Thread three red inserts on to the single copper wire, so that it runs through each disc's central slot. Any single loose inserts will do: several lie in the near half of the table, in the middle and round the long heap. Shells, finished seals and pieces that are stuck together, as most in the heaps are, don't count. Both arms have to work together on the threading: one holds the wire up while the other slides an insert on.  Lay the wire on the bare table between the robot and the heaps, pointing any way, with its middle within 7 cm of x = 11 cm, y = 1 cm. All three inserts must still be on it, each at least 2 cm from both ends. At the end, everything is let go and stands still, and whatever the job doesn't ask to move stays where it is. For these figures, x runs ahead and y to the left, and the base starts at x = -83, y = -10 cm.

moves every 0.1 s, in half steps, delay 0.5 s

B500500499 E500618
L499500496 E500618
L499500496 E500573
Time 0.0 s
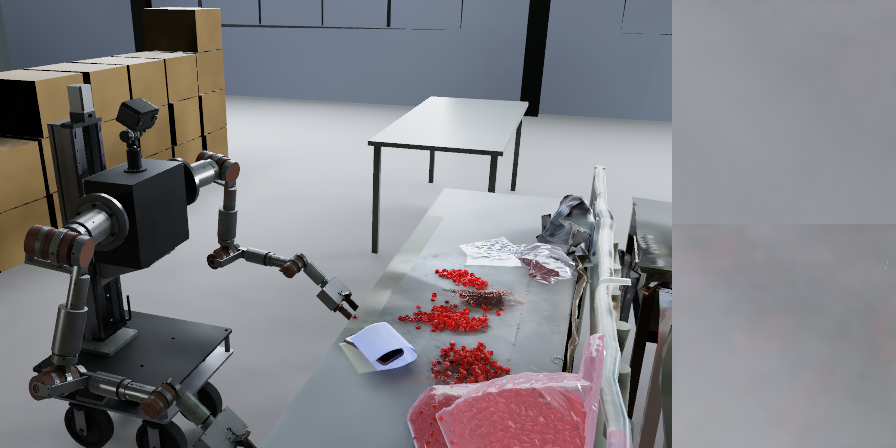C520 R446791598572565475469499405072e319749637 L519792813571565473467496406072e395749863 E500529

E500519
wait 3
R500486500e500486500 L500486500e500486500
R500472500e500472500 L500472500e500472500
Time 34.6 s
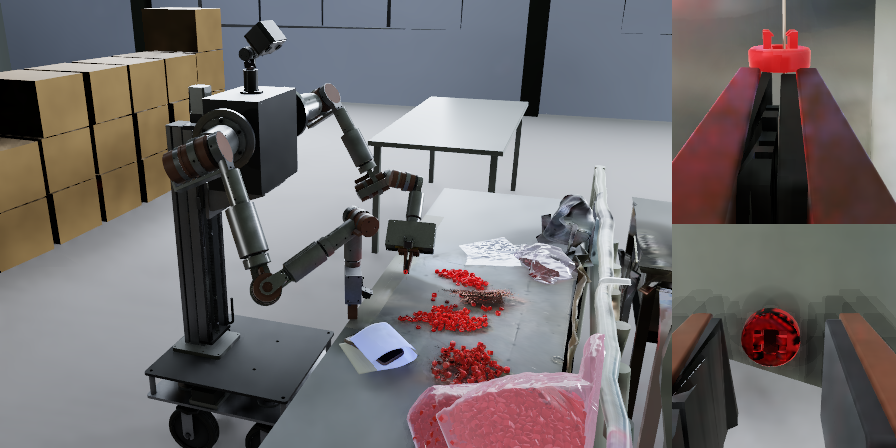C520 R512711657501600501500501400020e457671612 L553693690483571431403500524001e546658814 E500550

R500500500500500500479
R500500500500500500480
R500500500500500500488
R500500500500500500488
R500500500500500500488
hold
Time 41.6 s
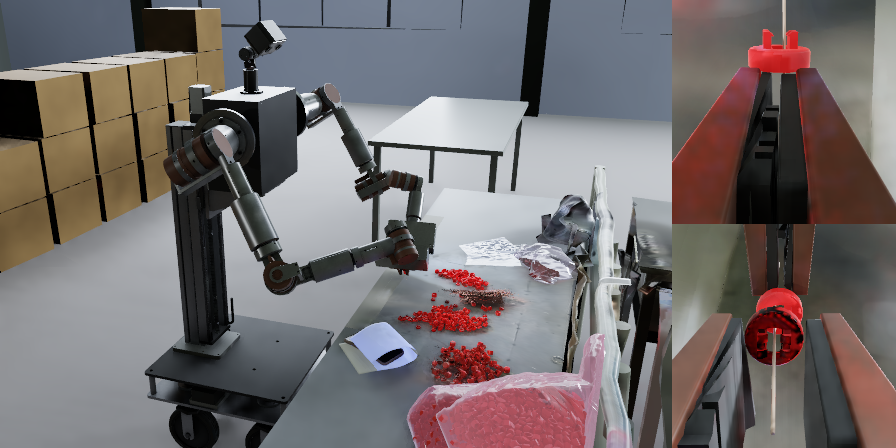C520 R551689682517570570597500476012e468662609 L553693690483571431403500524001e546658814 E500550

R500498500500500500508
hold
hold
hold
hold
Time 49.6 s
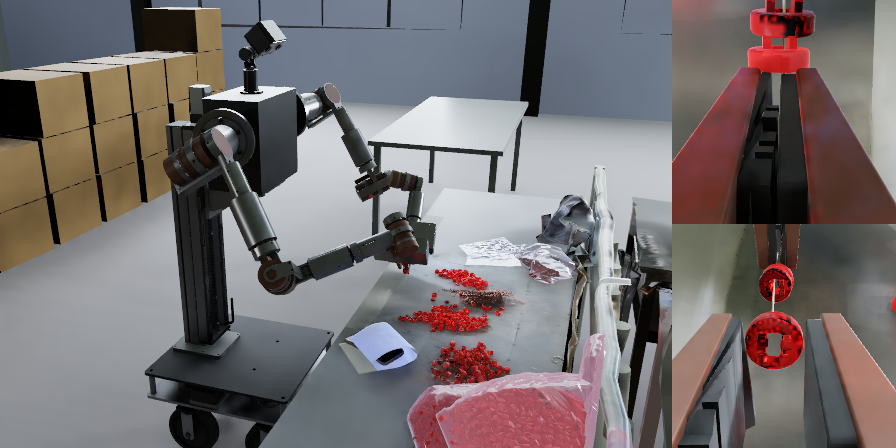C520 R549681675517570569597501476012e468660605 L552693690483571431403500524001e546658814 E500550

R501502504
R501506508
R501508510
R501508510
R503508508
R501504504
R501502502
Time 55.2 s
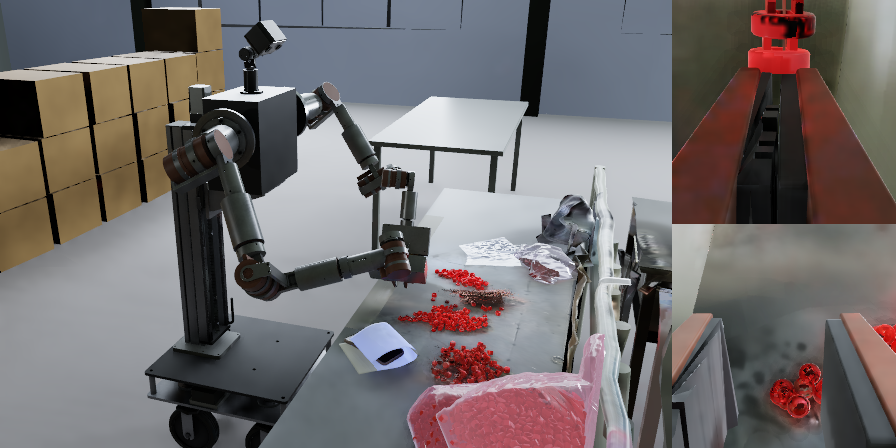C520 R545683650517570569597501476020e460657593 L552703704491594467403499524001e548650803 E500550

L500512506512500498500
L501512502510500499500
L501508502506502498500
L498504501504502499500
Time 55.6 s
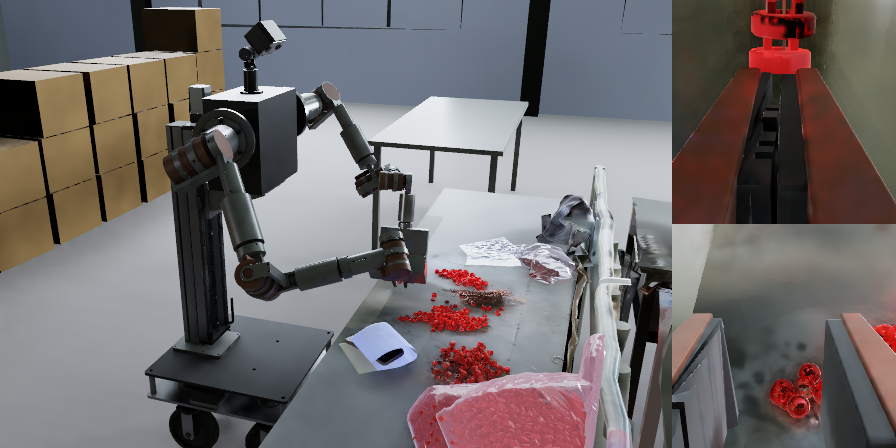C520 R545683650517570569597501476020e460657593 L551706708494597478403500524001e545649799 E500550

Le489504493
Le492504496
hold
hold
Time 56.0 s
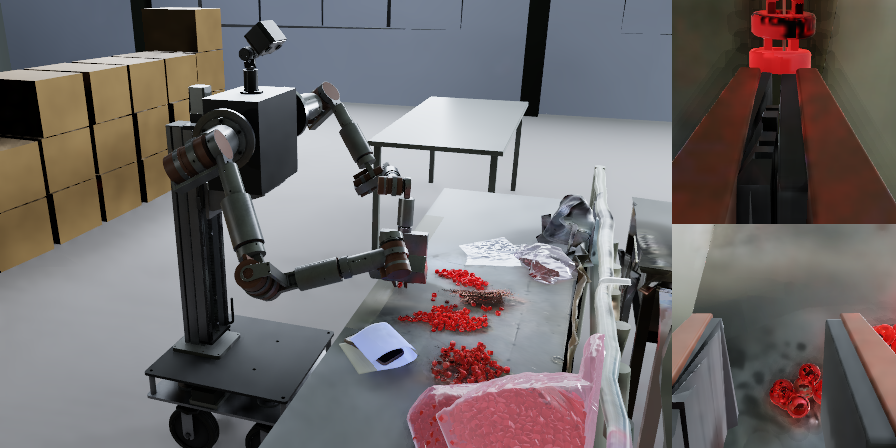C520 R545683650517570569597501476020e460657593 L551709709496599486403499524001e544647795 E500550

hold
hold
hold
hold
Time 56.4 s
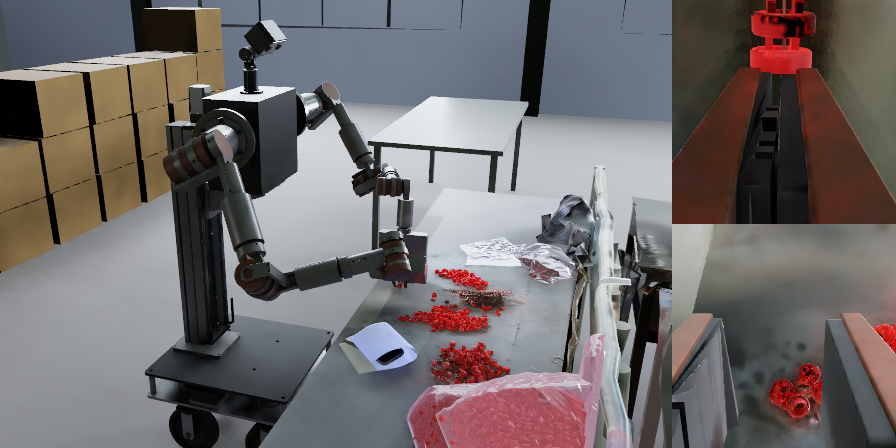C520 R545683650517570569597500476020e460657593 L551709709497599487403500524001e543647794 E500550

hold
hold
hold
L501500502500500500520
L501500502500500500520
L500498500500500500506
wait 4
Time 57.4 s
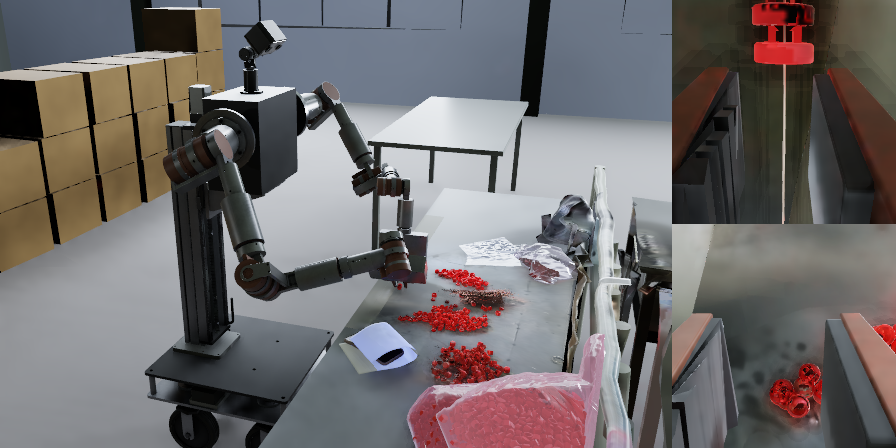C520 R545683650517570569597500476020e460657593 L551710709497599488403500524021e543647794 E500550

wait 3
L500490500
L500478500
L501448497494494500530
L501420497488488502530
L501402497480480503510
L499392496473474503500
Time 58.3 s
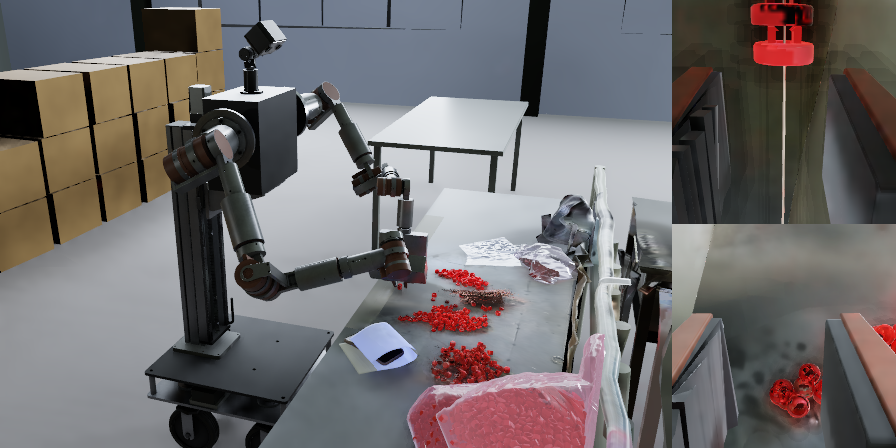C520 R545683650517570569597500476020e460657593 L551709709497599488403500524021e543647794 E500550

L499404496475476502500
L501424497479480501500
L499450498485488501500
L498468501492494501500e517490513
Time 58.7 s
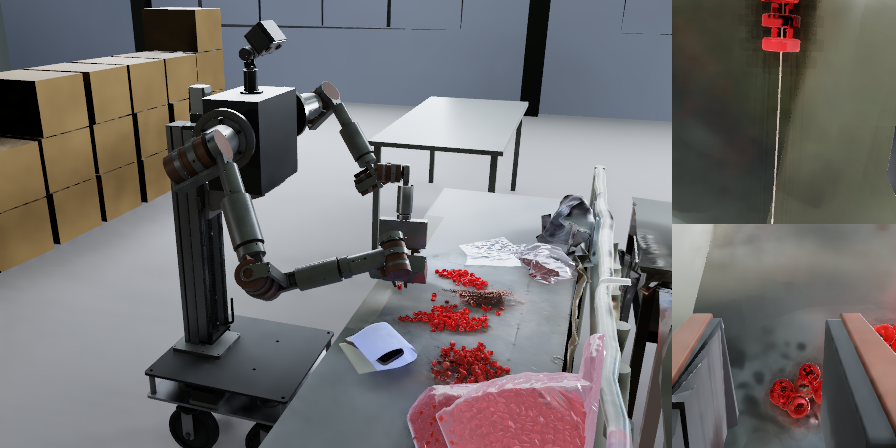C520 R545683650517570569597501476020e460657593 L551696709497598481402500518051e545646796 E500550

L500484500e517488511
L504498501
hold
hold
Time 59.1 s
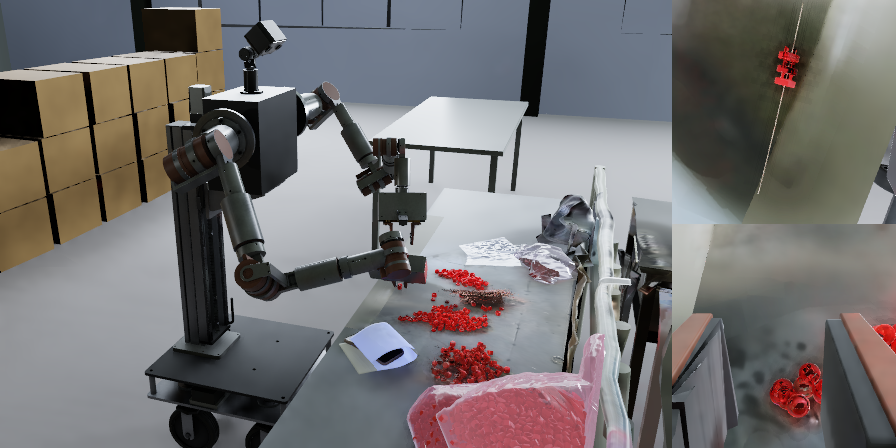C520 R545683650517570569597501476020e460657593 L550677708500594465400500501051e547648800 E500550

hold
hold
hold
hold
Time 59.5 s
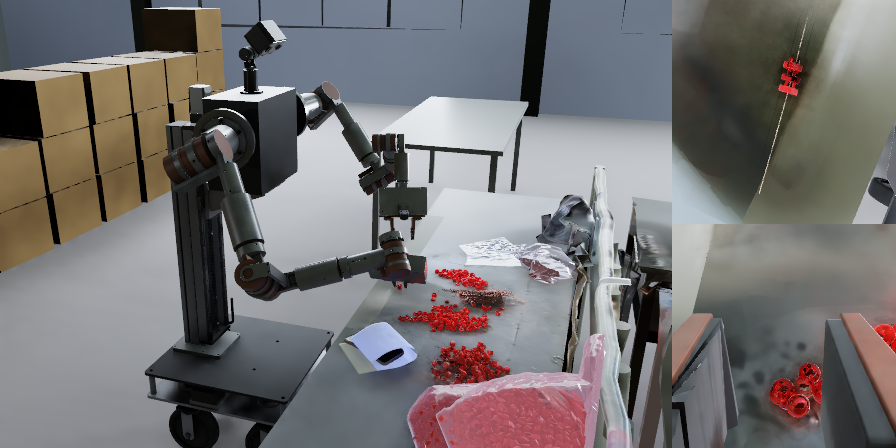C520 R545683650517570569597501476020e460657593 L551674708501593462400500498051e549647801 E500550

hold
hold
hold
hold
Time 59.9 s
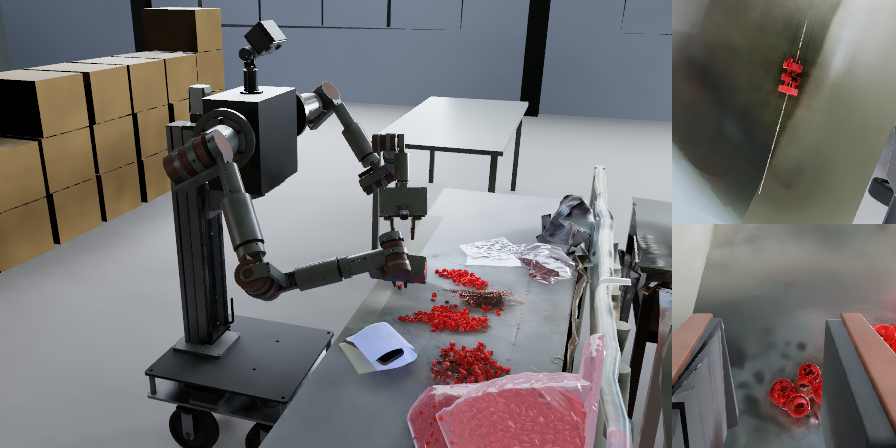C520 R545683650517570569597501476020e460657593 L551674708501593462400500498051e549647801 E500550

hold
hold
hold
hold
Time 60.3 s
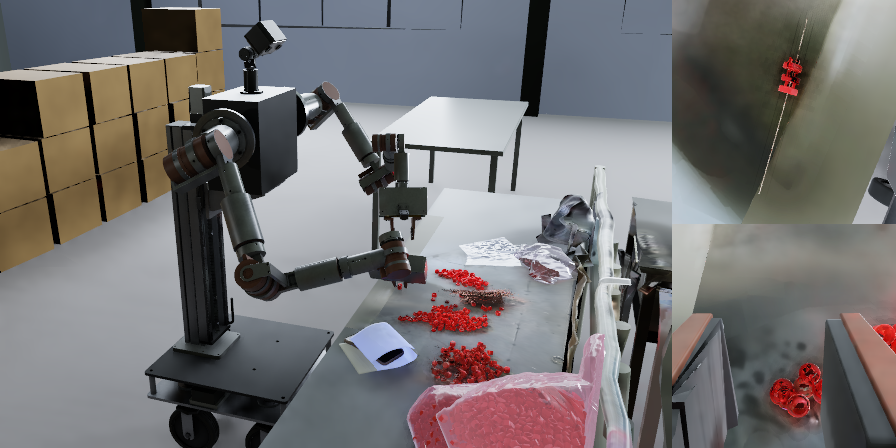C520 R545683650517570569597501476020e460657593 L551674708501593462400500498051e549647801 E500550

done
